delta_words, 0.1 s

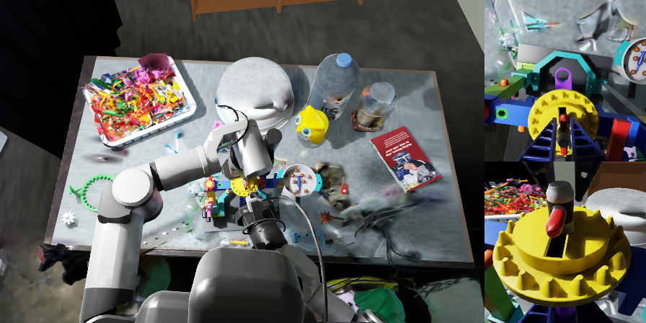R 29 1115 394, -36 29 89, 93 -1 38, 20. L 24 1025 411, -4 98 21, 97 -1 22, 16. Camera 1326, 2 91 40, 100 -2 0

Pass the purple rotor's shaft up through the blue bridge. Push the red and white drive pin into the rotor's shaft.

R close 15 L left 2 up 7 open 6
